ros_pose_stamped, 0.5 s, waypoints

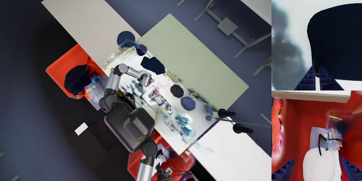R -58 -534 108, 43 4 -90, 9 -100 -1, 87. L 369 211 14, 1 15 -99, 100 1 1, 9. Camera 116 51 1334, 10 11 -99, 74 -67 0
right_pose: {position: {x: -0.0577, y: -0.5339, z: 0.1083}, orientation: {x: -0.975, y: -0.043, z: -0.220, w: 0.013}}
right_gripper: {position: 0.0872}
left_pose: {position: {x: 0.3686, y: 0.2112, z: 0.0141}, orientation: {x: -0.703, y: -0.707, z: -0.056, w: 0.052}}
left_gripper: {position: 0.0087}

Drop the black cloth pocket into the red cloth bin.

right_pose: {position: {x: 0.0618, y: -0.4113, z: 0.1997}, orientation: {x: -0.888, y: -0.233, z: -0.368, w: 0.150}}
right_gripper: {position: 0.0878}
left_pose: {position: {x: 0.3677, y: 0.2122, z: 0.1207}, orientation: {x: -0.705, y: -0.705, z: -0.057, w: 0.047}}
left_gripper: {position: 0.0000}
